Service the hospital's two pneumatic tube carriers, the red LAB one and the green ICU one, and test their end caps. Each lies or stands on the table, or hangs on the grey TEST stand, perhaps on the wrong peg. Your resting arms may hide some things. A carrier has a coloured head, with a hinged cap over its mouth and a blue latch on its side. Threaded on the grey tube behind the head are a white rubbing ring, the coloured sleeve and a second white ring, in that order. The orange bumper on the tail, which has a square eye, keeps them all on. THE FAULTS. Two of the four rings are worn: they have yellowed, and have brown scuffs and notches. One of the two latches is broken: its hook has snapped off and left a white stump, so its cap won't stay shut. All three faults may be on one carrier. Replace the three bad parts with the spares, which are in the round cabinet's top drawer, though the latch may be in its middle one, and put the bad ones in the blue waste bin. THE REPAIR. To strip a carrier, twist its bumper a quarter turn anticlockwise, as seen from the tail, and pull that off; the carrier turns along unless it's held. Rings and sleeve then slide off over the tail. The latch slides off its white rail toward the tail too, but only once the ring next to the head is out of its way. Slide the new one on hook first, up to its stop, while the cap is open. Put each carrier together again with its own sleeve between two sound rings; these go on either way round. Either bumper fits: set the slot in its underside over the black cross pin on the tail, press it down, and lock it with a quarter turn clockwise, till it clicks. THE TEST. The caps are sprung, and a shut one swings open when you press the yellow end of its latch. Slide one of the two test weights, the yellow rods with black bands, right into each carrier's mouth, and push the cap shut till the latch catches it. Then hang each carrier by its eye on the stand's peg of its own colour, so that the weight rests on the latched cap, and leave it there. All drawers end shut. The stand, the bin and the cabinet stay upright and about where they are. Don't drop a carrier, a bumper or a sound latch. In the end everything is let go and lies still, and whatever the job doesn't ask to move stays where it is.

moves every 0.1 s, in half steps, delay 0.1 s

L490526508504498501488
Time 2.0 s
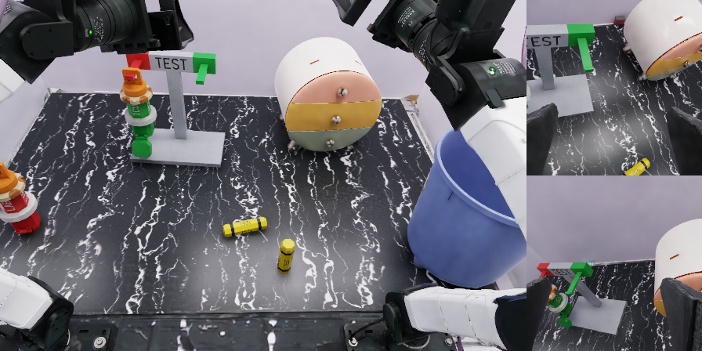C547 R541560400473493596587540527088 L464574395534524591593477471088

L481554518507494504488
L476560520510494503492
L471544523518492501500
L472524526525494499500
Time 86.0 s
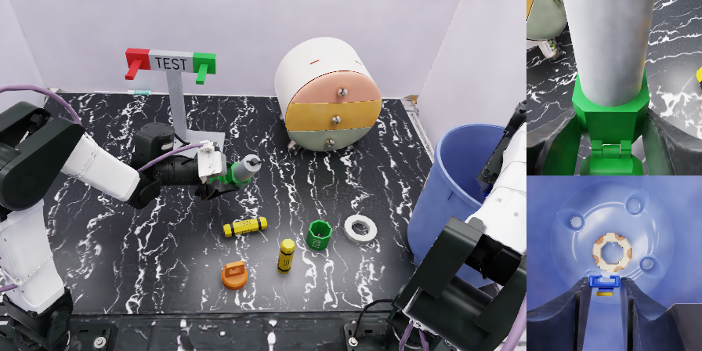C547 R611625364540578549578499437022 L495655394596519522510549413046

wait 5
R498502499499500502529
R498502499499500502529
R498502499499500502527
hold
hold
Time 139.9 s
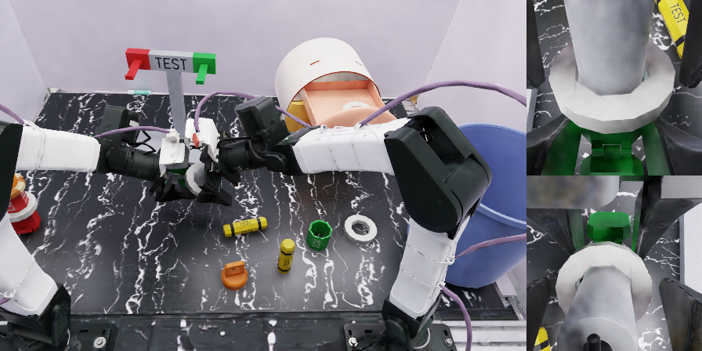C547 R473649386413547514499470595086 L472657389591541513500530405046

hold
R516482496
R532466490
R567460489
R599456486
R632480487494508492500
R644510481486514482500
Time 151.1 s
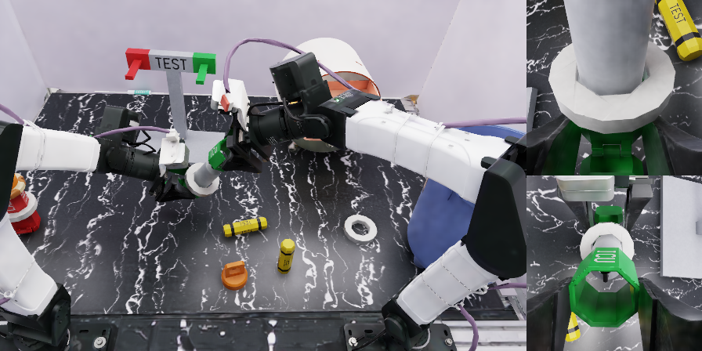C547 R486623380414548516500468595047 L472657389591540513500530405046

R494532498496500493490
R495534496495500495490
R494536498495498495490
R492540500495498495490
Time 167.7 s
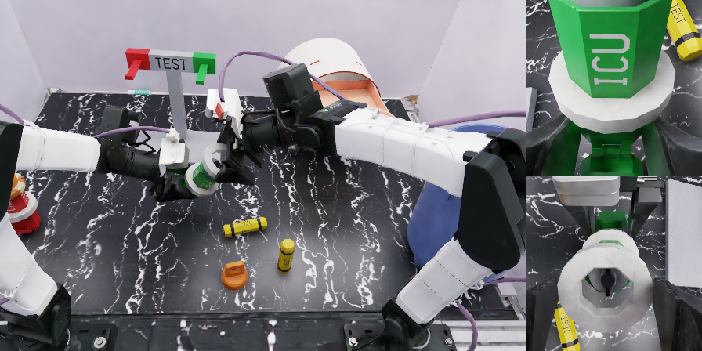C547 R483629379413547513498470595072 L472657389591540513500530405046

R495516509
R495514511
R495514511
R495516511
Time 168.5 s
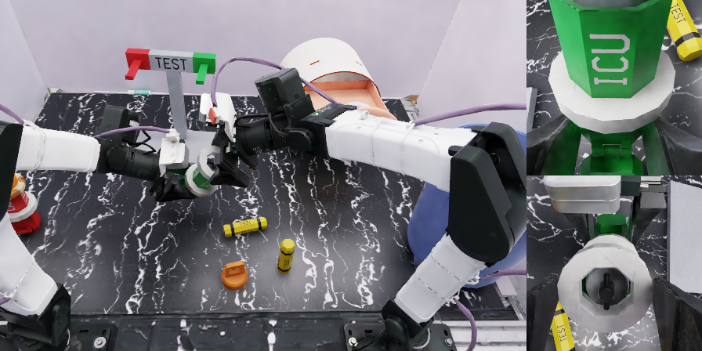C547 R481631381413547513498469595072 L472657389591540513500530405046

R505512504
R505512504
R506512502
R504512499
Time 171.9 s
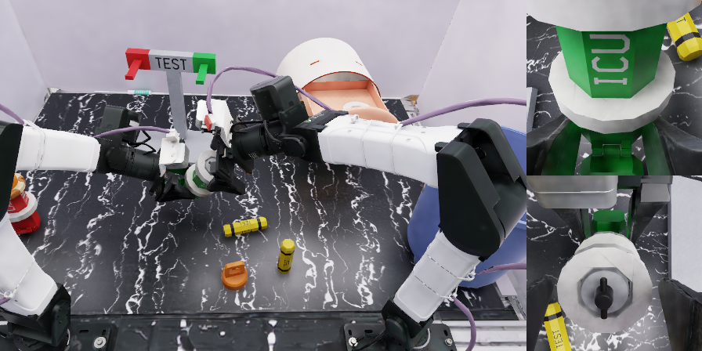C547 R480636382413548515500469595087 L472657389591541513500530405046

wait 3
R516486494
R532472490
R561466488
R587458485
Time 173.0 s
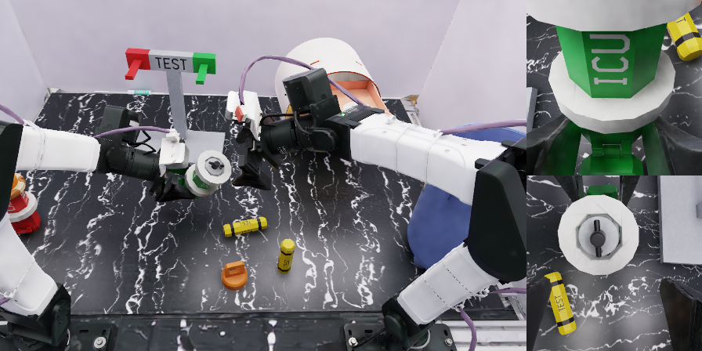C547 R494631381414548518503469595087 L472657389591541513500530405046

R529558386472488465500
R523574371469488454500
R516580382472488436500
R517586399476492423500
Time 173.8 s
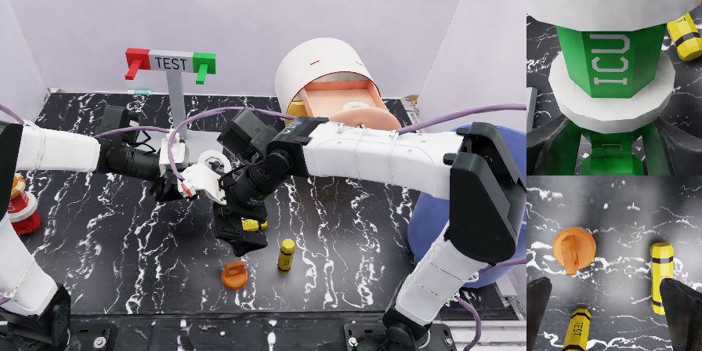C547 R490654352455589493476496597087 L472657389591541513500530405046

R531534463512492420500
R538522467514494427500
R546508477514498442500
R544496485513500454500
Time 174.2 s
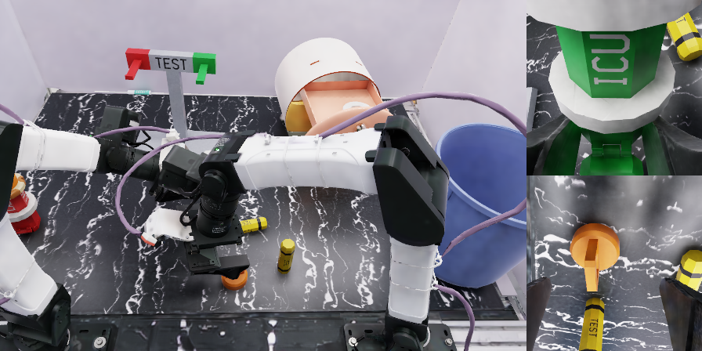C547 R490662346488599497468499595087 L472657389591541513500530405046

R537486494508502469500
R529480500506504479500
R522478502502504486500
R518478503501502490500
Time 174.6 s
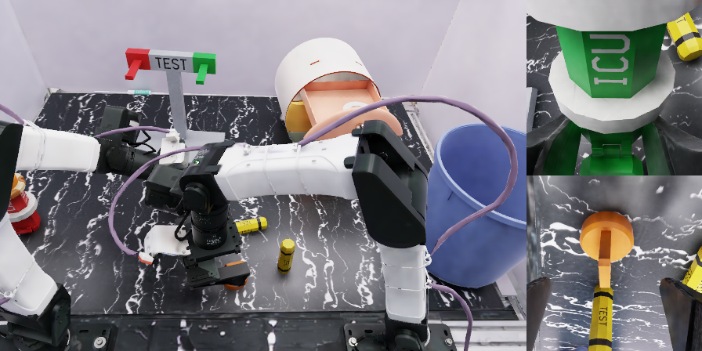C547 R492663345498600500468499595087 L472657389591540513500530405046

R516480500500502492500
R516482500500502492500
R515484500500500494500
R513488499
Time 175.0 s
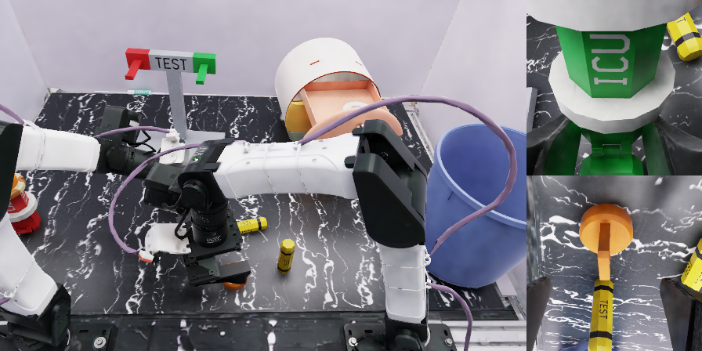C547 R493661345500600500469500595087 L472657389591540513500530405046

R511494499
R506496500
hold
R498498501
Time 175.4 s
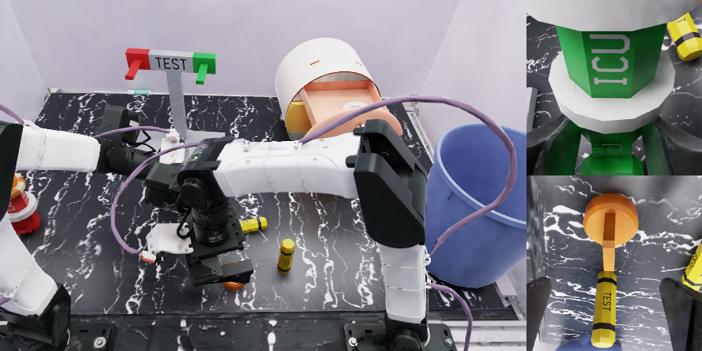C547 R495660344502600500469501595087 L472657389591540513500530405046

R495498503
R495498503
R495498503
hold
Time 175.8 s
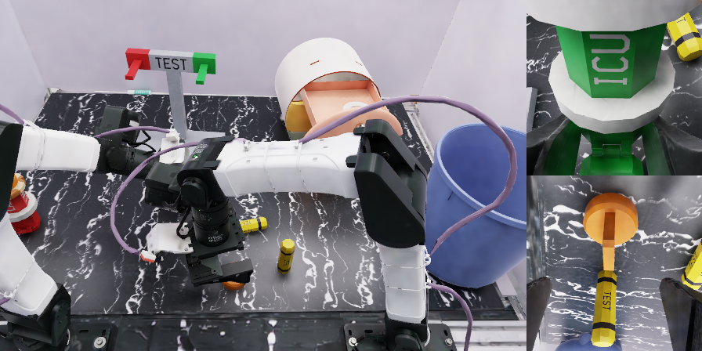C547 R495660344502600500469501595087 L472657389591540513500530405046

hold
R498512501499500502460
R498524501501500502460
R498538501501500502460
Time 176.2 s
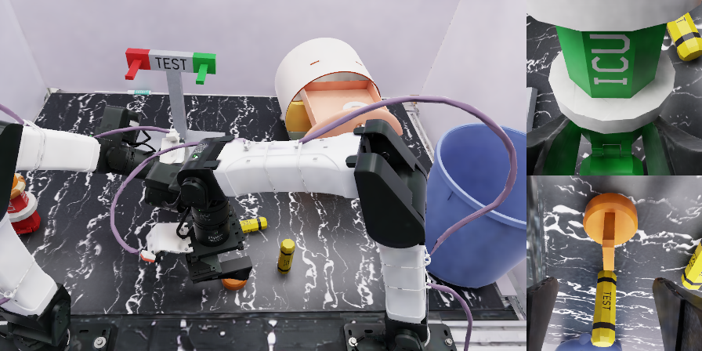C547 R495660344502600500469501595048 L472657389591540513500530405046

R500548500501500502485
R506544500500502500490
R504542501
R501538502
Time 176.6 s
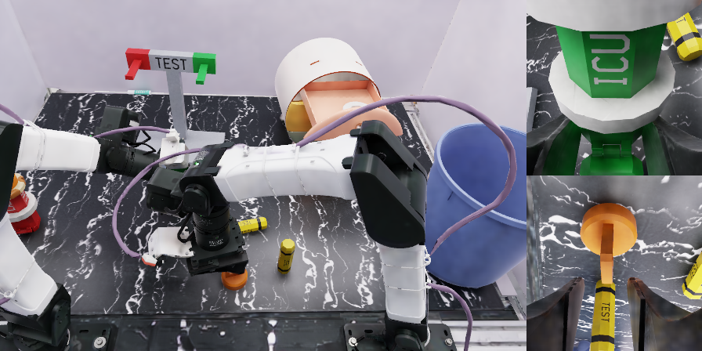C547 R494664345500600500469500595034 L472657389591540513500530405046

R504542499
R509542498
R511542499
R511542499
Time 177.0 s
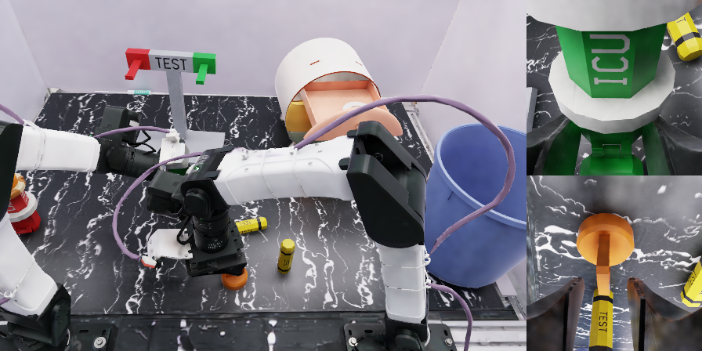C547 R493666345499600501469499595034 L472657389591540513500530405046

R510544501501502498500
R511538499
R511532499
R508524500
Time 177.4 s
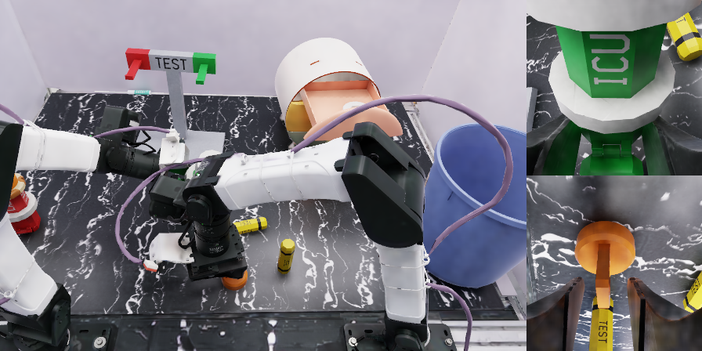C547 R493669345498600501469498595034 L472657389591540513500530405046

R509524498
R511522497
R513522497
R511520497
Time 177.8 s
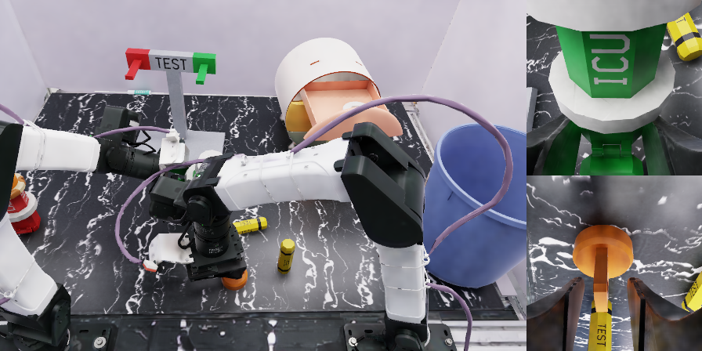C547 R494670345498600501469498595034 L472657389591540513500530405046

R506514500
R502508501
hold
hold
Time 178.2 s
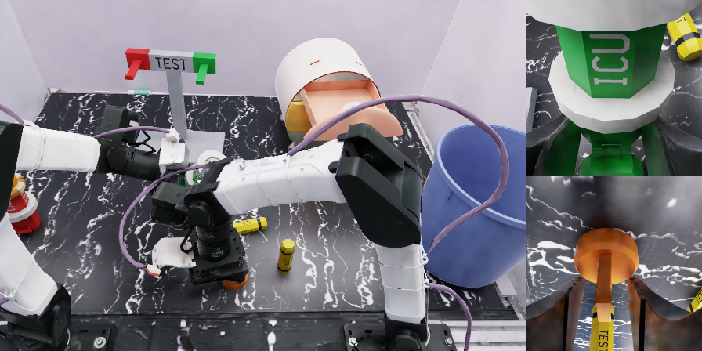C547 R494672345500600501469499595034 L472657389591540513500530405046

hold
hold
R502498501498500499466
R502498501498500499466
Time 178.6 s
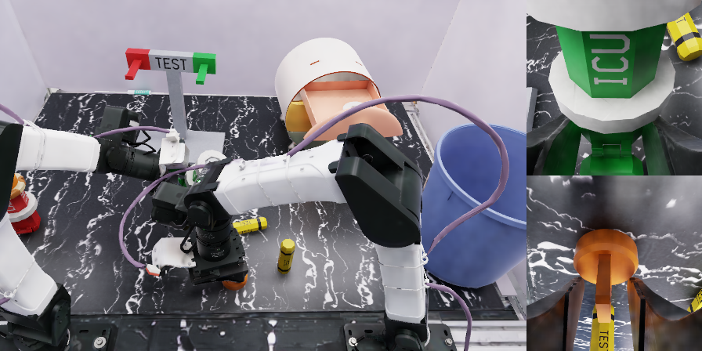C547 R494672345499600501469499595021 L472657389591540513500530405046

R502498501498500499479
R500494500500498500492
R498494501500498500492
R498494501500498500492
R498494501
R498494501
R498494501
R498494501
R498494501
R498494501
R498494501
R498494501
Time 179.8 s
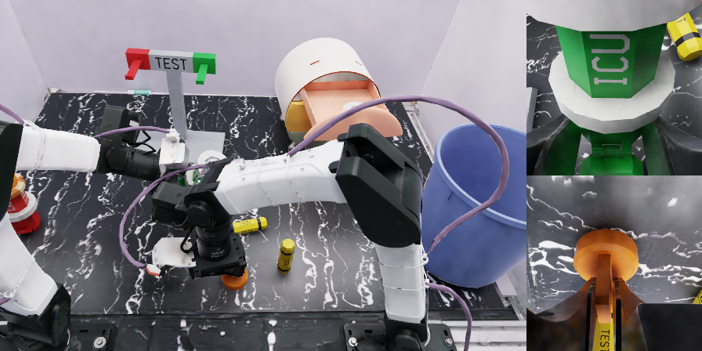C547 R495672345500600501470499595009 L472657389591540513500530405046

R496494501
R498496501
hold
hold
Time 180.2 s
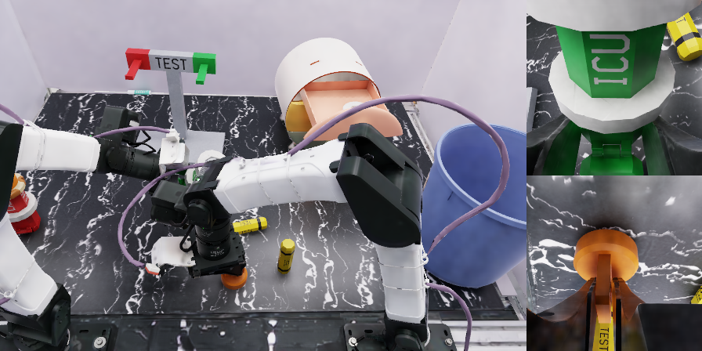C547 R494671345500600501469499595009 L472657389591540513500530405046

hold
R500464500
R500428500
R499392502
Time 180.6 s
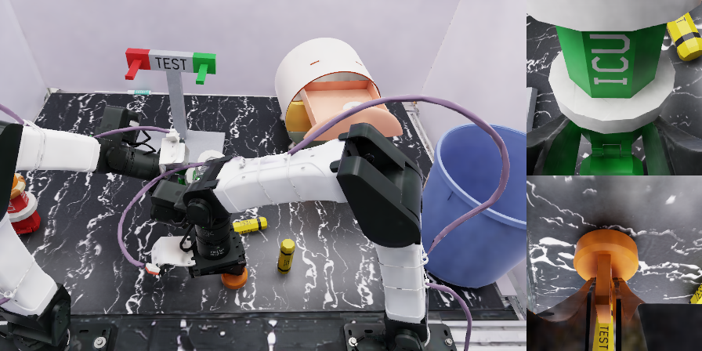C547 R494668345500600501469499595009 L472657389591540513500530405046

R504370501
R513360520502510517492
R520354539504516532492
R525352561509522544492
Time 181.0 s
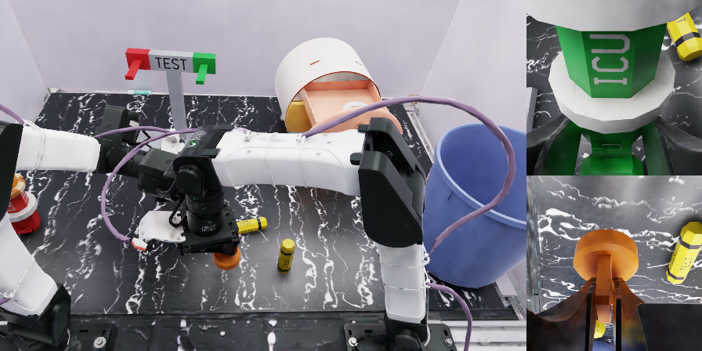C547 R492651349494600503472496596009 L472657389591540513500530405046

R516350571513520551492
R504360578519516553492
R498372582521514551492
R491394587522512548492
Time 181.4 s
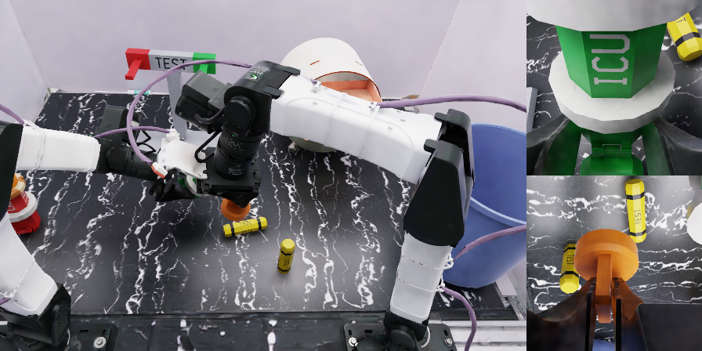C547 R496630362473595513487483598009 L472657389591540513500530405046

R481408590523510546492
R467436576520506539492
R458456563518502534492
R452482541513498527492
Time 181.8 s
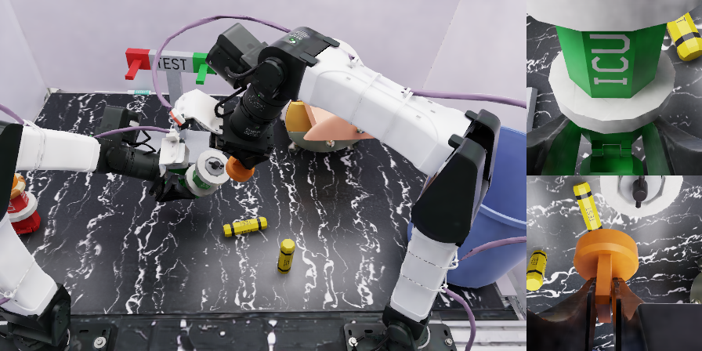C547 R496622374462590523497474597009 L472657389591540513500530405046

R448500529511498522492
R455504521507498519492
R465508515505498514492
R471510509501498511492
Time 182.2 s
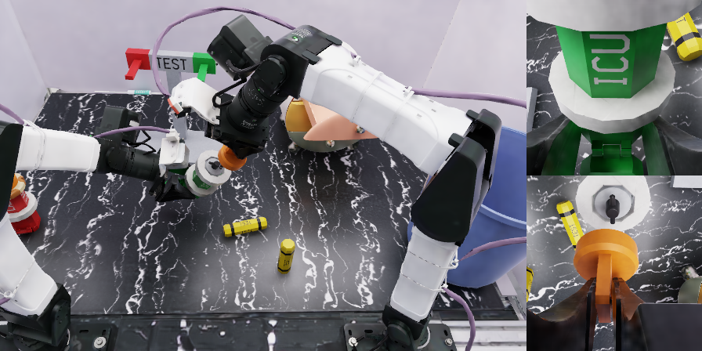C547 R493621377457586526498470595009 L472657389591540513500530405046

R476510506500498508492
R476512504500498508492
R478512504500498506492
R480510505500498506492
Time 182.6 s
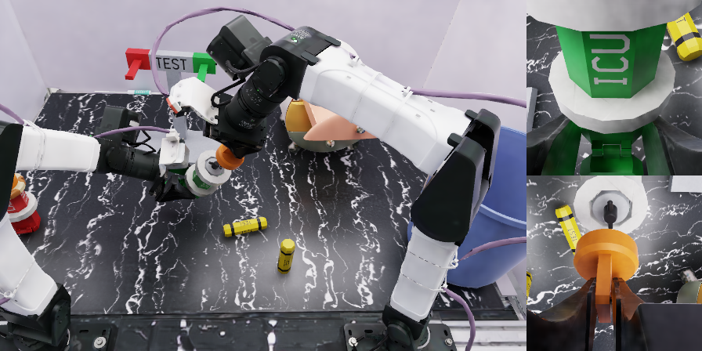C547 R492621377455586526498470595009 L472657389591540513500530405046

R484504504
R489500501
R494498500
hold
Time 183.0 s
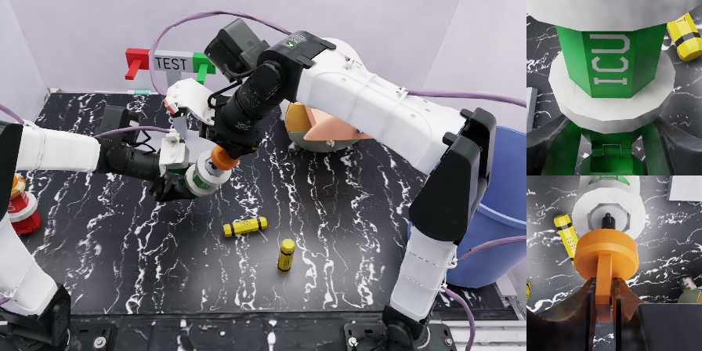C547 R490622378453584526498470595009 L472657389591540513500530405046

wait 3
R498506501
R495514503
R495514503
R495516505
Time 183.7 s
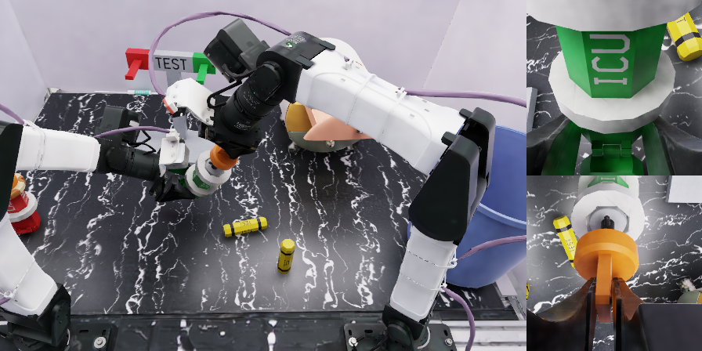C547 R490623378453585526498470595009 L472657389591540513500530405046

R492516506
R492514506
R492516508498502499492
R490518508
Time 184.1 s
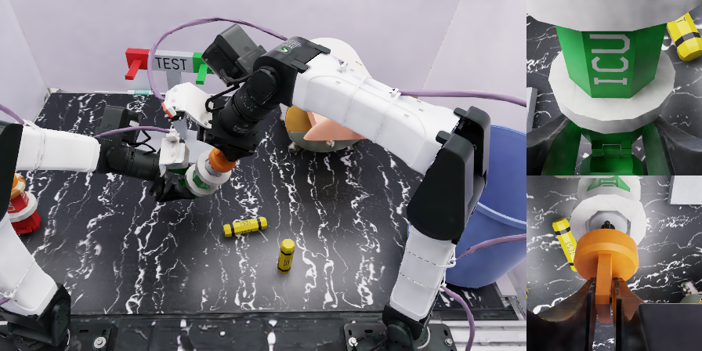C547 R489625379454585526498470595009 L472657389591540513500530405046

R492512506
R495506503
hold
hold
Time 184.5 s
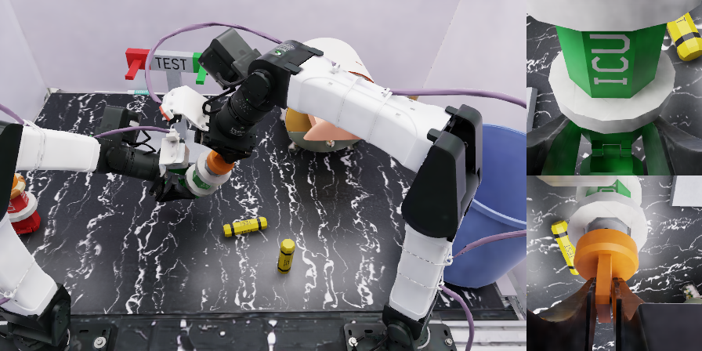C547 R488627380454585525498470596009 L472657389591540513500530405046

hold
hold
R498502499
R496504501
R494506500
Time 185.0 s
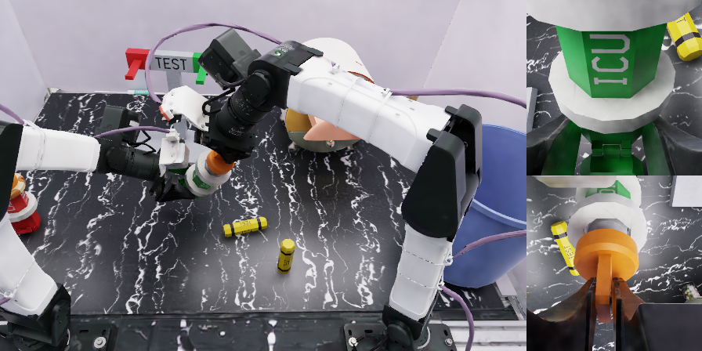C547 R488627380454585526499471596009 L472657389591540513500530405046

R493510502
R496510501
R496508501
R496504501
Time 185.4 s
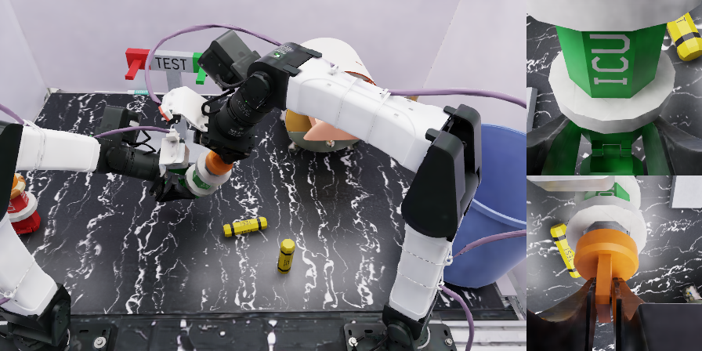C547 R487628380454585526499470596009 L472657389591540513500530405046

R496504499
R496502499
hold
hold
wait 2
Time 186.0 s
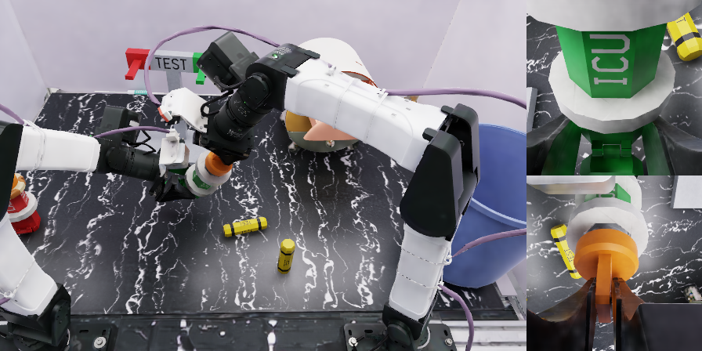C547 R487628380454585525499471596009 L472657389591540513500530405046

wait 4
R497502503
R495506505502502499492
R495506505
R492510506
R492512508
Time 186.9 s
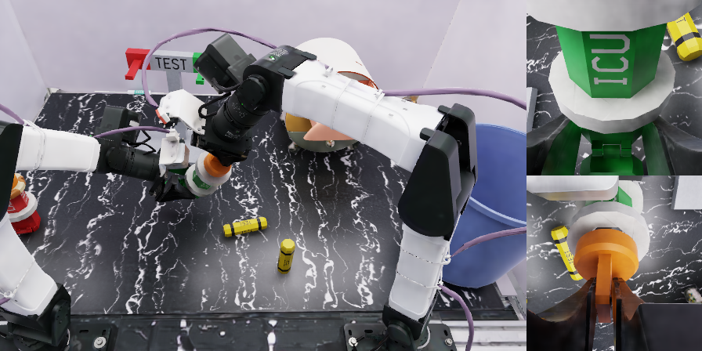C547 R486629380455585526499471596009 L472657389591540513500530405046

R494510507
R496506505
R499504504
R499504504
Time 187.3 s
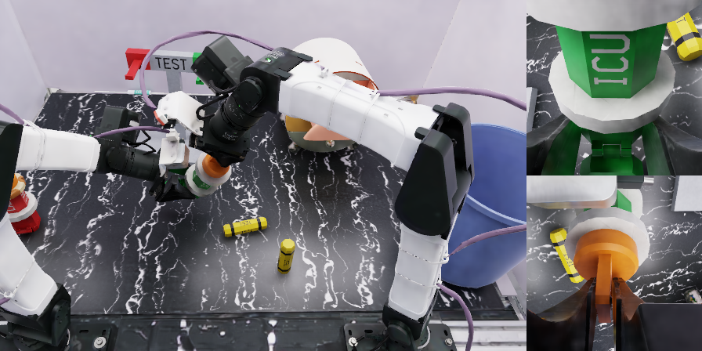C547 R486630380455585526499471596009 L472657389591540513500530405046

R499504504
R499504504
R499504504
R499504502
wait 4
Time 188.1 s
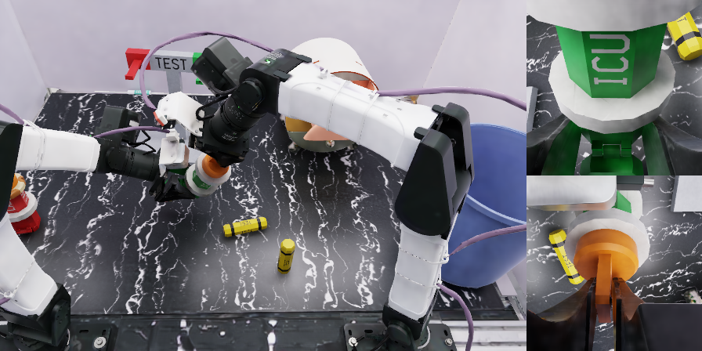C547 R485630381455585526500470595009 L472657389590541513500530405046

hold
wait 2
R501500498498502499492
R500500500496506501492
R500500500486522506492
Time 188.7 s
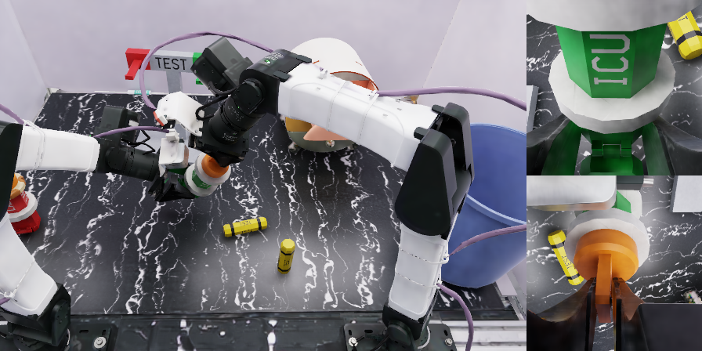C547 R485630381454585527500470595009 L472657389590541513500530405046

R500500500478538513492
R499500502469554516492
R498498501461562520492
R498498501456568523492
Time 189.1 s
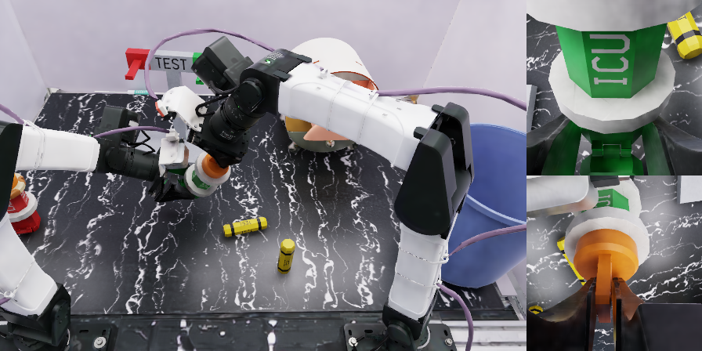C547 R485631381455585528520479596009 L471657389590541513500529404046

R498498499454572525492
R498498499451572526492 L502496499
R498498499451574526492 L502496499
R498496499451574526492 L502496499
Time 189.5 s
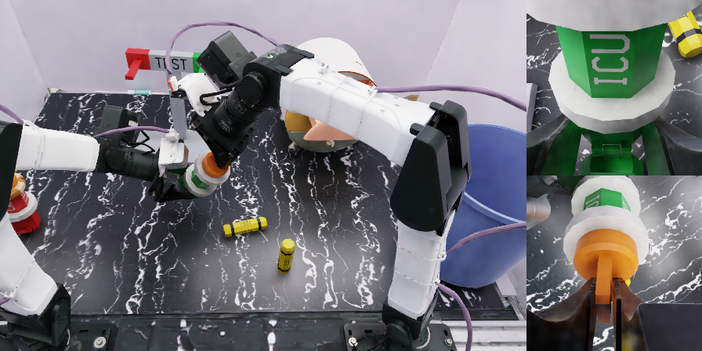C547 R485631381455585528552500585009 L471657389590541513501530404046

R498496499451574526492 L502496499
R500496500451574526492 L502496499
R501498498451572526492 L502496499
R501498498454572525492
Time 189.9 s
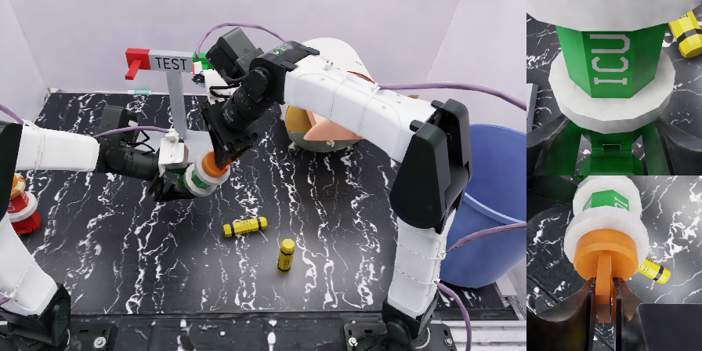C547 R485631381455585527577522560009 L471657389590541514501530405046

R501500498454572525492
R501500496458566524492
R501496496463560523492 L503496497
R501494498470548519492 L504494499
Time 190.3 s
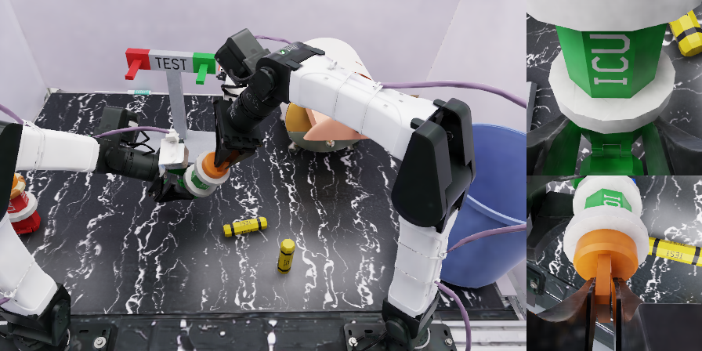C547 R485631381455585526588538527009 L471658389590542514501529404046

R501494498475538514492 L504494501
R500494500485524510492 L504494501
R501494498490516508492 L504494501
R501494498494508507492 L504494501
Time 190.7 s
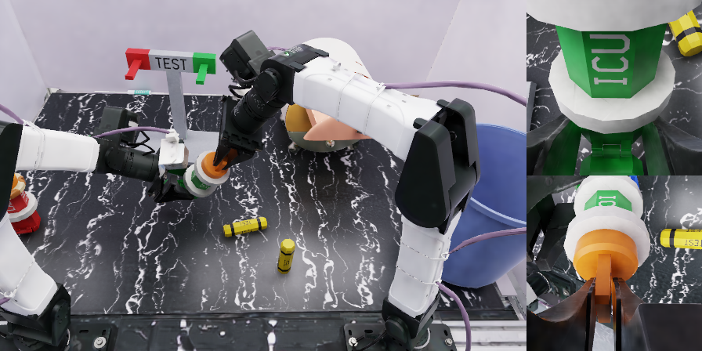C547 R485631381455586525589543512009 L471658389590542514501529404046

R501494498494508507492 L504494501
R501494498494508507492 L504494501
R501494498495508505492 L504494501
R501494498495506505492 L504494501
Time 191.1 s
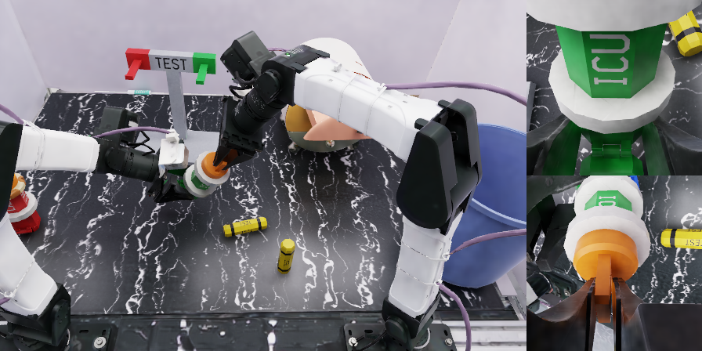C547 R485631381455585526589544512009 L471658389590542513501529404046

R500496500495506505492 L502494501
R500496500495504505492 L502496501
R500496500495504503492 L501496502
R498496499 L501496502
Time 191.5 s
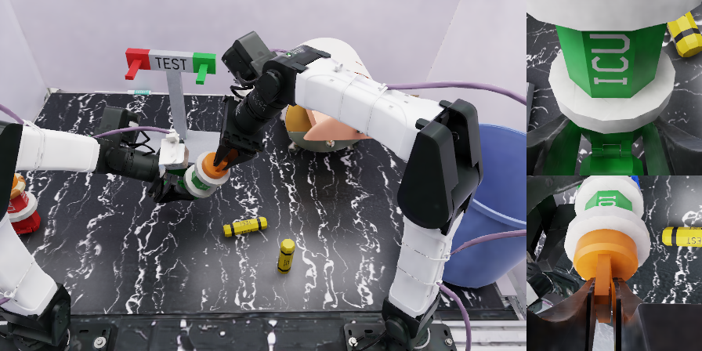C547 R485631381454585525589545510009 L471658388590542513501528404046

R498496499 L501496502
R498496499 L501496504
R498496499498502501540 L501496504
R498496499498502501540 L501496504
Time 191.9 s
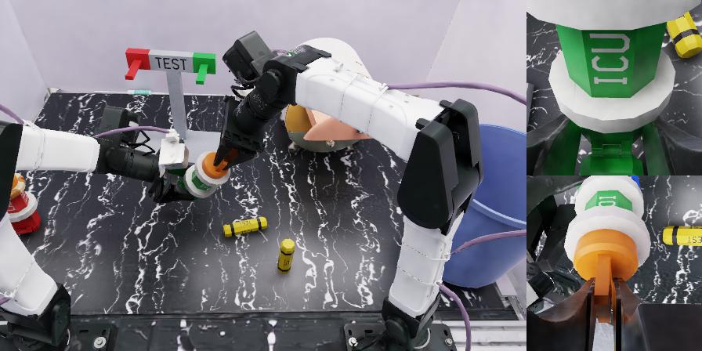C547 R485631381454585524589546507013 L472657388590541513500529404046

R498496499502498501536 L499498504
R506502502508492494505 L493506502
R508502502510490492500 L493508502
R508504502510490492500 L493506502
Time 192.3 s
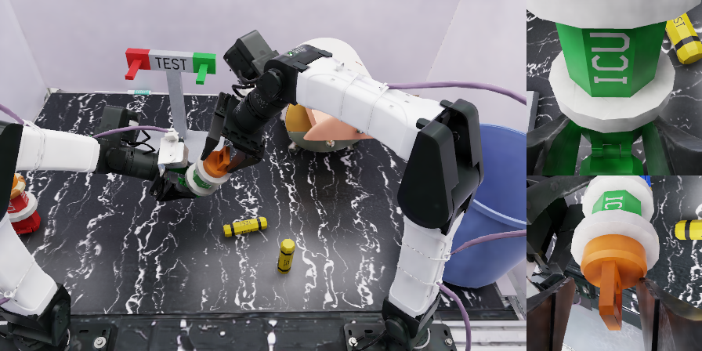C547 R484630381452585523587549502049 L472656389591539512500530405046

R508504500508490492500 L493506502
R506502500508490494500 L493506502
R520480495505494495500 L494506500
R532456488505496495500 L494506500
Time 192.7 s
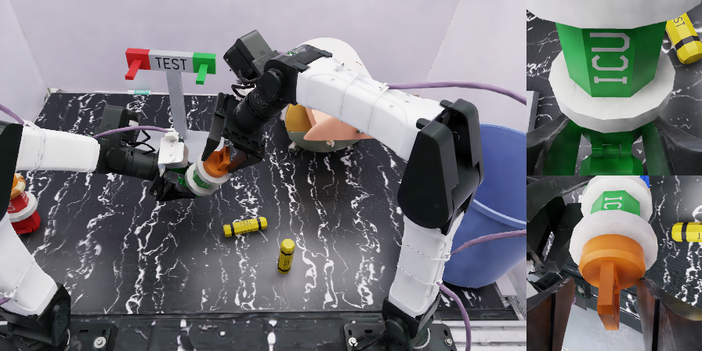C547 R485631381452585523588547507049 L472656389591539512500531405046

R543432481 L494506500
R549410474 L494506500
R554422463504494499500 L494506500
R556444453505490495500 L496506501
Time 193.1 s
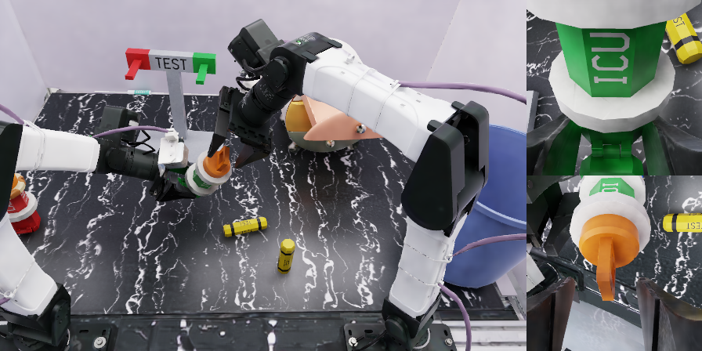C547 R489622379454585525589545510049 L472656388591539512500530405046

R565496429509472482500 L495504503
R574536412515458469500 L497504503
R585578403518444457500 L497502503
R584594405520434451500
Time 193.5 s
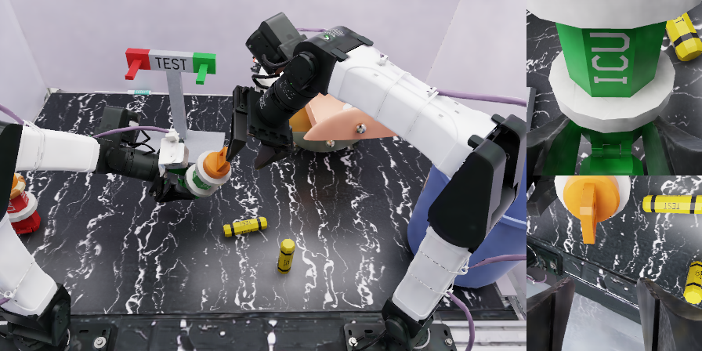C547 R499624368459588524590535527049 L472657388591540513500529404046

R584600421520432451500
R582602435520432451500
R574592448516438459500
R564578457511444466500
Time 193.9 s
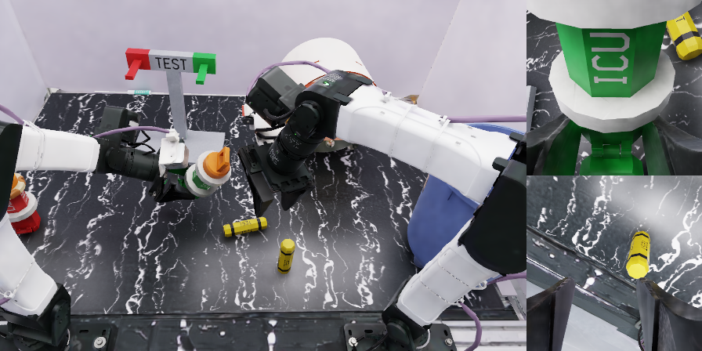C547 R512640355476595518581510558049 L472657389590541513500529404046

R545556471508456477500
R533542478506466485500
R518524486504480493500
R508512492503490497500
